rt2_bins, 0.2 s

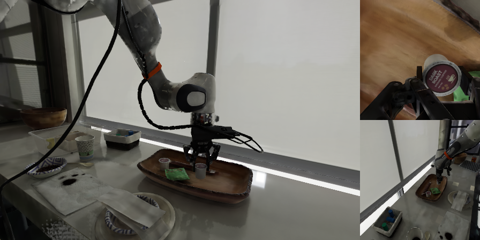R 578 -234 87, -1 -3 -100, -64 77 -1, 50. Camera 1 -468 407, 85 49 -21, 50 -86 3

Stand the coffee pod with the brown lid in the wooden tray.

0 129 127 121 129 128 128 224
